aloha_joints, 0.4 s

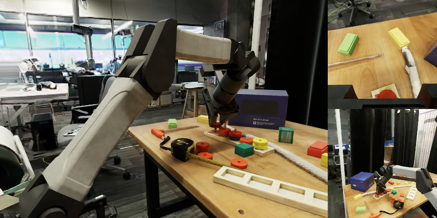R joints 6 135 130 -59 -42 -55, 520 139 44, 26 70 -67, 94 -33 2, 33. Camera 14 -326 234, 54 82 -20, 83 -55 -2
[0.100, 2.354, 2.262, -1.025, -0.732, -0.960, 0.44]

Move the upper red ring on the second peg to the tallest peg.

[0.101, 2.376, 2.247, -1.011, -0.727, -0.945, 0.25]
